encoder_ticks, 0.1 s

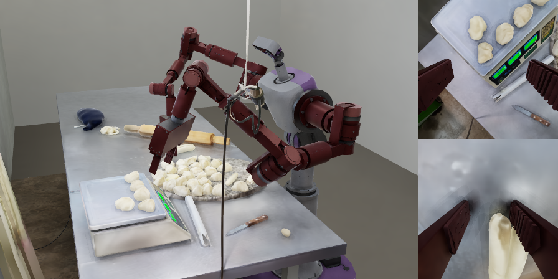R joints 44 55 -27 -97 106 73 44, 436 -308 17, 1 1 -100, 19 -98 -1, 42. L joints -28 67 -45 -58 -72 110 14, 664 390 267, 26 -26 -93, -71 -71 0, 80. Camera 978 1677 827, -32 -88 -34, -94 34 0
2548,2672,1737,948,3254,2882,2548,42,1733,2811,1534,1385,1233,3301,2205,80

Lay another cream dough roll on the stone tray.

2550,2674,1739,932,3251,2880,2549,42,1730,2814,1536,1393,1234,3299,2204,80
